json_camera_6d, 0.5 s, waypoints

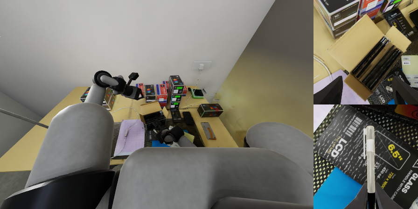R 21 230 651, -31 35 88, 76 -46 46, 8. L -114 -55 557, 41 19 89, 87 22 -45, 53. Base. Camera 695, 0 -69 -72
{"right": {"position": [0.021, 0.230, 0.651], "rotation": [-0.564, -0.816, 0.125, 0.763, -0.458, 0.455], "gripper": 0.008}, "left": {"position": [-0.114, -0.055, 0.557], "rotation": [0.283, -0.956, 0.072, 0.865, 0.222, -0.449], "gripper": 0.053}, "base": [0.000, 0.000, 0.000]}

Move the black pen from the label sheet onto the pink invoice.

{"right": {"position": [-0.110, 0.256, 0.646], "rotation": [-0.703, -0.710, 0.038, 0.606, -0.570, 0.555], "gripper": 0.000}, "left": {"position": [-0.114, -0.055, 0.557], "rotation": [0.283, -0.956, 0.074, 0.865, 0.221, -0.450], "gripper": 0.054}, "base": [0.000, 0.000, 0.000]}
